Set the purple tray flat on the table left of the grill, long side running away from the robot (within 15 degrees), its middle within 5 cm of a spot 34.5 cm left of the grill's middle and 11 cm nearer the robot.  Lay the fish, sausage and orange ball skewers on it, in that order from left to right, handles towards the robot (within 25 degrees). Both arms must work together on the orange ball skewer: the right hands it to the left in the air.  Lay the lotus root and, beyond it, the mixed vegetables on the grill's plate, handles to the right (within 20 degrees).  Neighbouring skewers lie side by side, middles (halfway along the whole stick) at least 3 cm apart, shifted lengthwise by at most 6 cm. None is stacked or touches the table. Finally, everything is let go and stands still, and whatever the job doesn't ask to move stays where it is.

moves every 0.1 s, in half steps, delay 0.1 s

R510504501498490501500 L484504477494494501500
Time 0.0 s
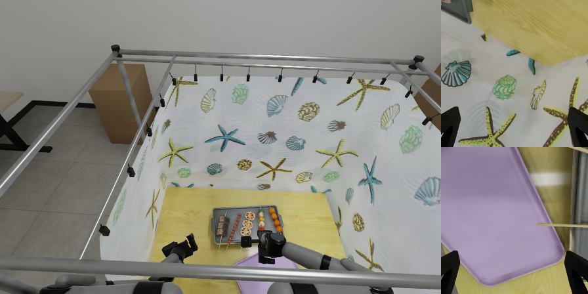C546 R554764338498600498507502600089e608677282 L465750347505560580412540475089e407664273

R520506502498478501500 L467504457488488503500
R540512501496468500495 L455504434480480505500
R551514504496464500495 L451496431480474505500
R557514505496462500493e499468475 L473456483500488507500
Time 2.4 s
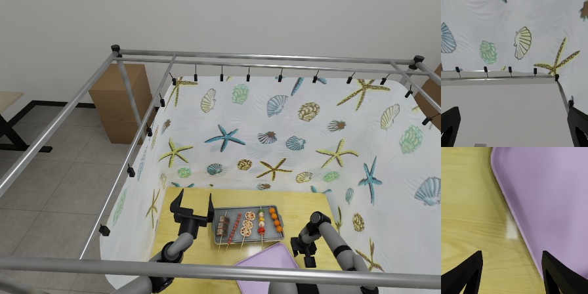C546 R603785340507597477400505492048e607694290 L485661351512488599401491511089e417653239

R487558494492456507500e487560506 L506490499
R483556487492464507495e483510518 L503494498
R490538503496466505500 L502494499
R502508527504476500500 L502494499
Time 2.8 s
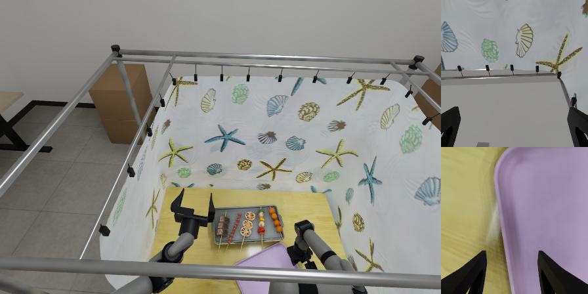C546 R601796335508596472405499469042e606702290 L485660351513488598401490512089e417653239

R503496536507484500500 L503494498
R496500524505488501500e482468528
R497500518504492500500
R494496518504496500500
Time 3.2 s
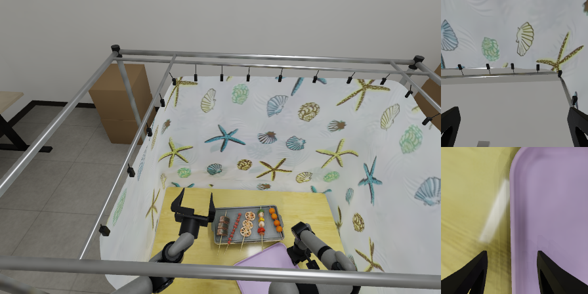C546 R602797337511596473408499460042e602696296 L486660351513487598401490512089e417653239

R497496514
R499498510
R497498511
R499498510
R498498508
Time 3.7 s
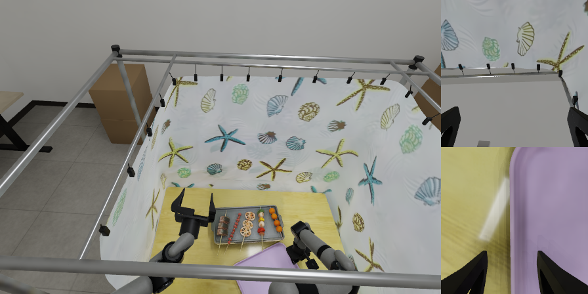C546 R602797338510596474409499460042e602696296 L486659351513487598401490512089e417653239

R500498504
hold
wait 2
R498504501501498502489
R497508499501498502489
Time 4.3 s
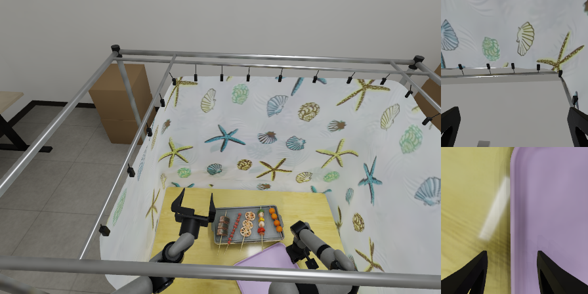C546 R602797339511596476409500459037e602696297 L486659351513487598401490512089e417653239

R495510499498500501494
R492512495e488488514
R493510492e486482516
R497506499
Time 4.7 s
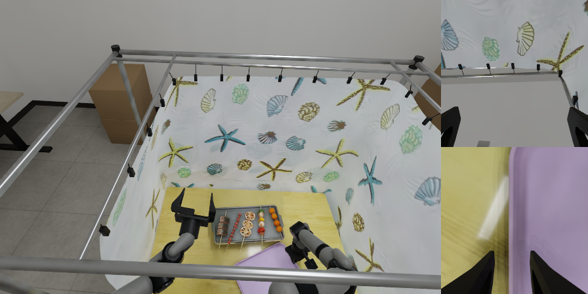C546 R601799338511596474409499458030e601696298 L486659351513487598401490512089e417653239

R498502513
R499510503
R499510498e488488514
R499510498e484484517
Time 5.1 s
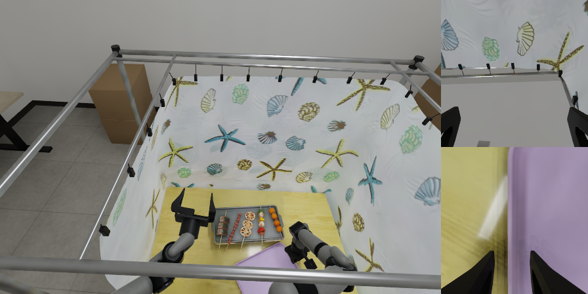C546 R601801339510596475409499458030e599695300 L486659351513487598401490512089e417653239

R499508503
R497504514
R497508502
R498508497e487488513
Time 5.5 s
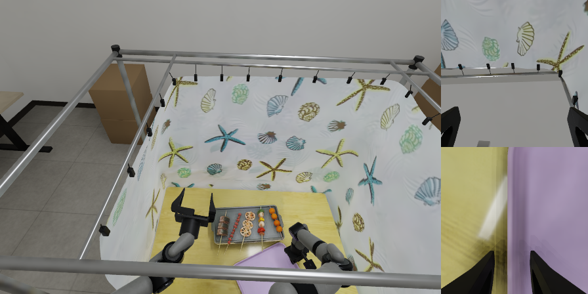C546 R601802339511596475409499458030e597693302 L486659351513487598401490512089e417653239

R499508498e483486515
R499504503
R495506503
R500500500
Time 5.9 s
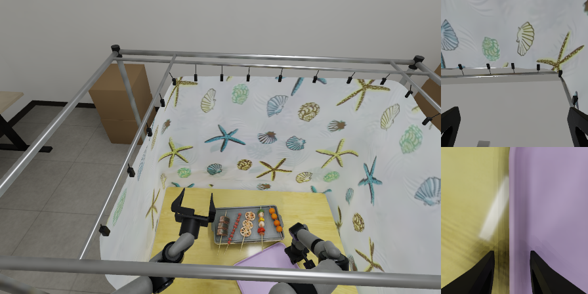C546 R601803339511596475409500459030e595693304 L486659351513487598401490512089e417653239

R500500500
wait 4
R501500497500500500470
R501500497499500498470
R501500497499500498484
